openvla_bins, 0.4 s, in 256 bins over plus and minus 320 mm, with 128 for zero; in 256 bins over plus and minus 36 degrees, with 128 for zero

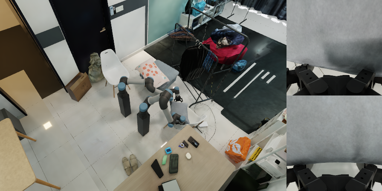R 542 429 2453, 5 42 90, 99 9 -9, 85. L 595 141 2764, 20 91 36, -97 14 19, 85. Camera 2728, 0 -60 -80

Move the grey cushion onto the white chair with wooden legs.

128 129 129 128 128 128 255 128 129 129 128 128 128 254
